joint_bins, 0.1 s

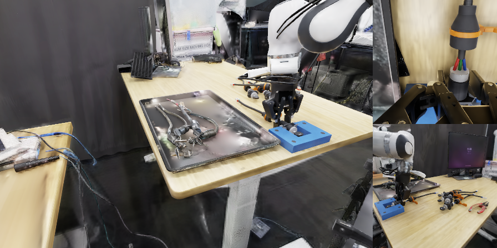R joints -70 33 57 -135 -42 135 -142, 440 -74 17, -17 4 -98, -34 -94 2, 40. Camera 206 534 346, 66 -58 -48, -67 -74 -3

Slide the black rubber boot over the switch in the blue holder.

123 125 134 129 132 124 125 113
